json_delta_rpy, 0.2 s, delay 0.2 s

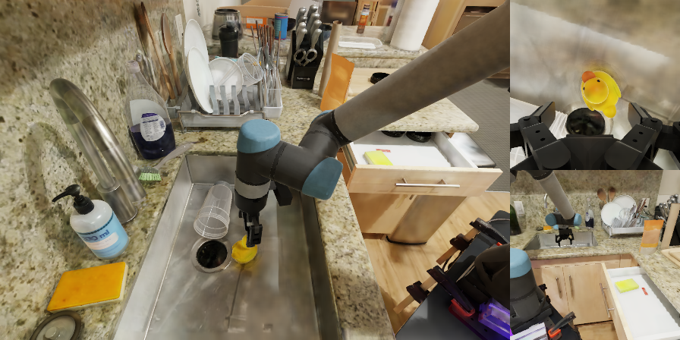R 440 415 100, 3 9 -100, -94 33 0, 83. Camera 127 604 638, 61 -42 -67, -55 -83 1

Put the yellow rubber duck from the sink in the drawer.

{"arm": {"position": {"x": -1.2, "y": 3.1, "z": -28.2}, "rotation": {"roll": 0.0, "pitch": 0.0, "yaw": 1.7}}}
